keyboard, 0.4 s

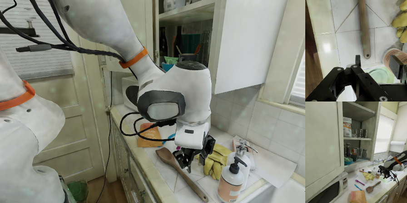R 133 386 378, 14 98 13, 92 -18 36, 47. Camera 530, -1 38 93, 100 2 0

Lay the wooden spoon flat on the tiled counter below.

> w1 x1
